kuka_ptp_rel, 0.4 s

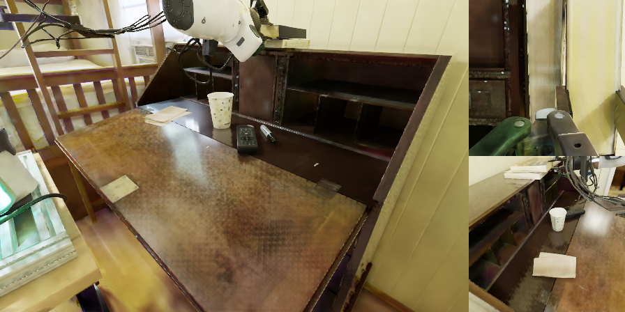R joints -22 7 -3 -127 130 129 -55, 677 -188 288, 97 20 -11, 11 1 99, 30. Camera 88 -655 286, 61 63 -48, 72 -70 0

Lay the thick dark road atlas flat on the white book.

PTP_REL {A1 -0.39, A2 0.08, A3 0.42, A4 0.07, A5 0.10, A6 0.01, A7 -0.13}
GRIP(0.2)
